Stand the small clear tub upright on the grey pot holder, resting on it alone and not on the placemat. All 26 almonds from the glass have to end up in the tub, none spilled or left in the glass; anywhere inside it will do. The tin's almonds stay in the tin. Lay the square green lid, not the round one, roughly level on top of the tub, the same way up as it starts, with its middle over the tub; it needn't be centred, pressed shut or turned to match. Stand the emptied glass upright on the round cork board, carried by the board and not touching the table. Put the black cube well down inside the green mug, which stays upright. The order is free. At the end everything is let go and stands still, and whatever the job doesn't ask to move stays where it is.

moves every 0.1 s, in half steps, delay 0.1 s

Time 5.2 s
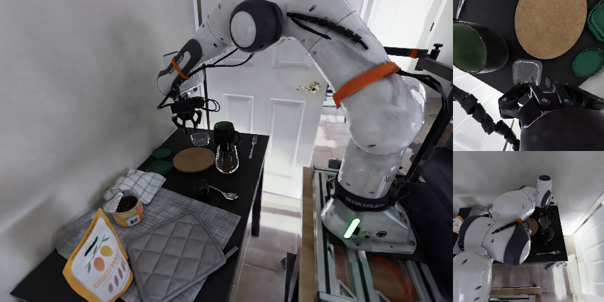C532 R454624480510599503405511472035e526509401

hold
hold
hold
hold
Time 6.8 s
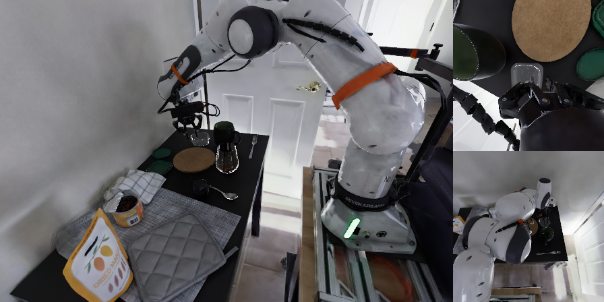C532 R454630478512599500404512475035e524512402

R489522505
R489520505505500504500
R489514505505500504500
R489508505
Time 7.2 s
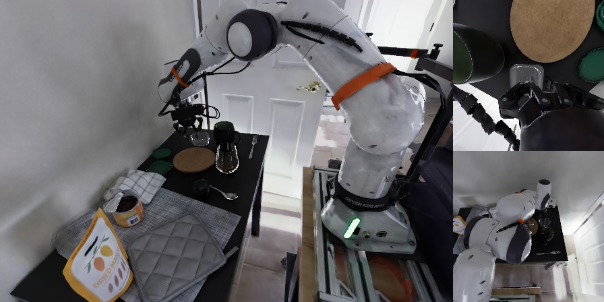C532 R455632478513599500404512475035e524513402

R488504506
R488504506
R489504505505500504466
R490504503503500502466
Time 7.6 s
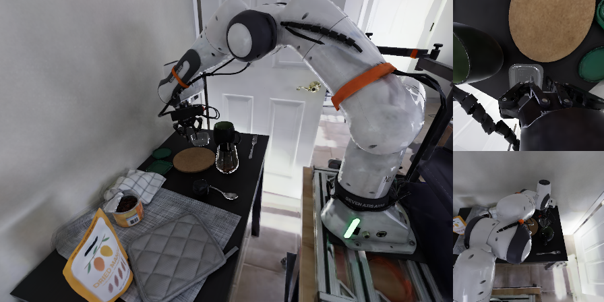C532 R454632478512599501404512476033e524514402

R496504502502500501468
R499502502502500501478
R502500501500500500487
R502500501500500500493
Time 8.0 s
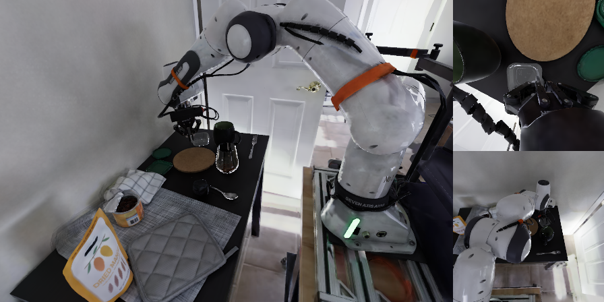C532 R453633479511599502404511476007e523514402

R501500498500500500494
R501500498500500500494
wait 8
R502470494
R503440490500498500494
R504430461500494500494
R508428431498490499494
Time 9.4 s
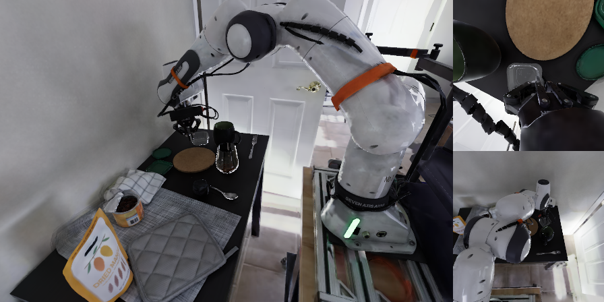C532 R452631479510599503404511476007e523513401

R514434406497488498494
R519450420497490498494
R521460416500488497494
R522468415501488498494
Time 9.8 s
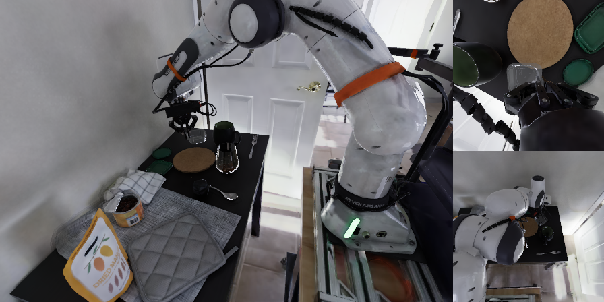C532 R451624469510599502405510472007e525505396

R524470406501486498494
R521472424501488498494
R522470419501488498494
R520470415503488500494
